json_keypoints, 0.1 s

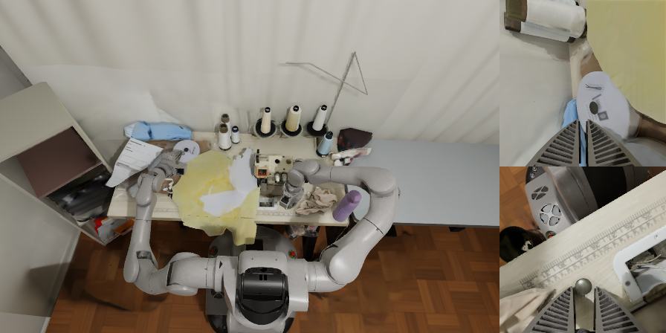R 425 -158 15, 0 0 -100, 50 86 0, 25. L 652 407 115, 83 -12 -55, -54 8 -84, 8. Camera -161 46 1324, 52 0 -85, 3 -100 2
{"right": {"points": [424.4, -157.8, 134.9, 413.1, -177.6, 15.0, 435.9, -138.7, 14.9]}, "left": {"points": [552.6, 421.2, 180.4, 644.6, 408.1, 103.3, 659.6, 405.9, 126.3]}}

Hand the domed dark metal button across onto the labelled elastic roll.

{"right": {"points": [423.8, -157.6, 135.0, 414.0, -175.3, 15.0, 434.2, -140.7, 14.9]}, "left": {"points": [552.7, 421.1, 180.1, 644.6, 408.0, 102.8, 659.7, 405.8, 126.2]}}
